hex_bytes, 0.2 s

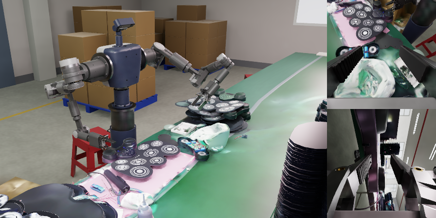R -292 839 1660, 82 -3 -58, -2 -100 2, 41. L 196 651 1819, -65 71 -28, -40 0 92, 73. Camera 873, 0 34 94, 100 0 0

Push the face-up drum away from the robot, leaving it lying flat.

7F87FA88382780F823717800800800800800800002
